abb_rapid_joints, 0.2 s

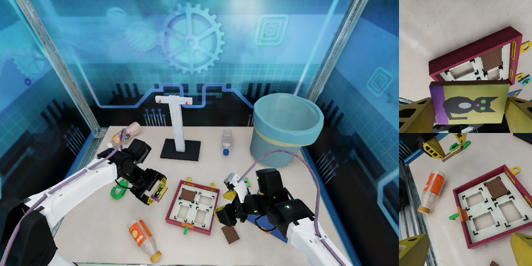R joints 15 61 43 -33 -44 -18, 226 -122 190, 25 79 -55, 82 -48 -32, 73. L joints -23 96 76 -57 22 -83, 293 111 138, 3 -41 -91, 83 -50 26, 61. Camera -42 -63 807, 69 3 -72, 2 -100 -1
T_ROB_R: MoveAbsJ [14.8,61.5,43.4,-32.8,-44.3,-18.1], vmax, fine, tool0;
T_ROB_R: g_MoveTo 72.7;
T_ROB_L: MoveAbsJ [-23.0,95.9,75.7,-57.1,21.9,-82.5], vmax, fine, tool0;
T_ROB_L: g_MoveTo 61.2;

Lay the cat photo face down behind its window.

T_ROB_R: MoveAbsJ [13.3,52.8,35.9,-22.4,-52.5,-8.4], vmax, fine, tool0;
T_ROB_R: g_MoveTo 77.2;
T_ROB_L: MoveAbsJ [-24.9,90.3,73.7,-54.6,32.5,-80.6], vmax, fine, tool0;
T_ROB_L: g_MoveTo 19.8;
